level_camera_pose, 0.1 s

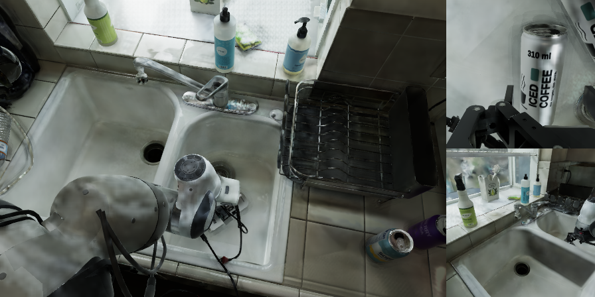R -11 938 286, 18 98 3, -58 8 81, 77. Camera 828, 0 88 47, 100 0 0
R497735321518598503442508581077

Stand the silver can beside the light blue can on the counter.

R499736323519598503441509580076
